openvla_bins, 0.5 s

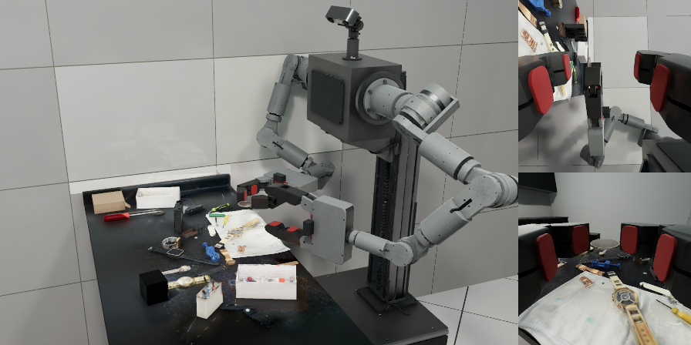R -45 93 1871, -70 25 -67, -72 -24 66, 23. L 40 112 1741, -74 -23 63, 3 -95 -31, 106. Camera 870, 0 -94 -34

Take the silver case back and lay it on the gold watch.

105 168 165 133 152 131 34 128 128 128 128 128 128 255
